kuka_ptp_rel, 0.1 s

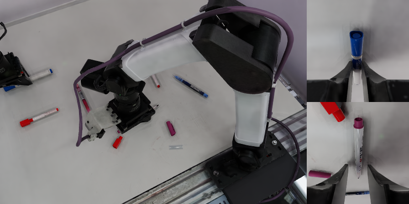R joints 43 105 61 -47 0 -58, 235 -131 19, 0 0 -100, 98 18 1, 34. L joints -17 148 130 -67 -2 -107, 499 125 13, 9 0 -100, 100 1 9, 14. Camera -110 6 718, 45 -23 -86, -46 -89 0

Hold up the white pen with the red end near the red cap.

R: PTP_REL {A1 -0.10, A2 0.22, A3 -0.07, A4 0.10, A5 0.00, A6 -0.08}
R: GRIP(34.4)
L: PTP_REL {A1 0.01, A2 0.07, A3 0.10, A4 -0.02, A5 0.00, A6 0.01}
L: GRIP(0.0)
